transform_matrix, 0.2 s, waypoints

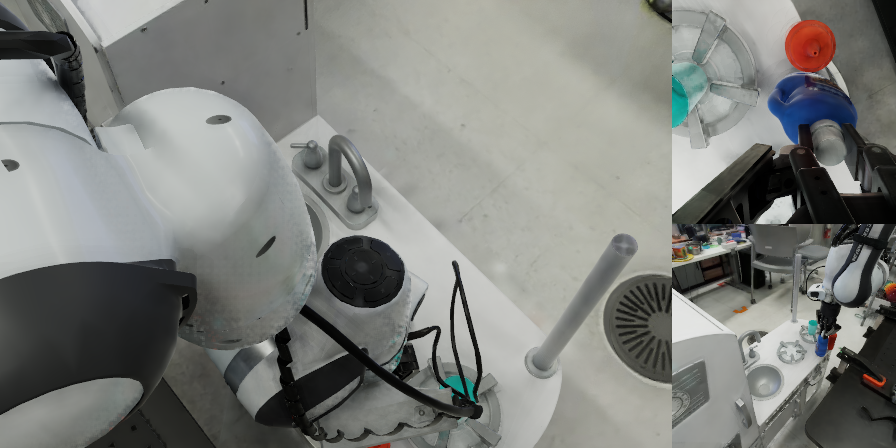R 511 -72 113, 0 -1 -100, -91 42 0, 25. Camera 323 -274 1052, 29 37 -88, 79 -61 0
matrix: -0.422 -0.906 0.002 0.511 -0.906 0.422 -0.006 -0.072 0.004 -0.004 -1.000 0.113; gripper: 0.025

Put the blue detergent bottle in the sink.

matrix: -0.428 -0.904 -0.005 0.506 -0.904 0.428 -0.001 -0.071 0.003 0.004 -1.000 0.113; gripper: 0.000
